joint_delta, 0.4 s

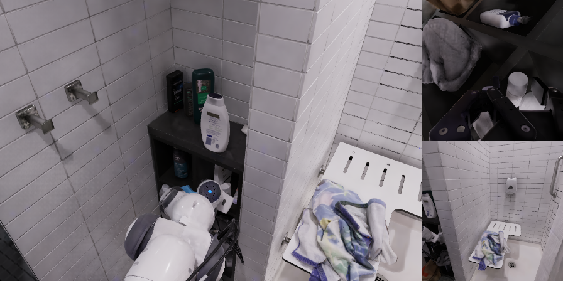R joints -20 84 15 -60 9 180 41, 829 -149 -143, 61 3 -79, 75 28 59, 50. Camera -93 -169 915, 78 1 -63, 1 -100 0

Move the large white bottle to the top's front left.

R496489506489497501494499
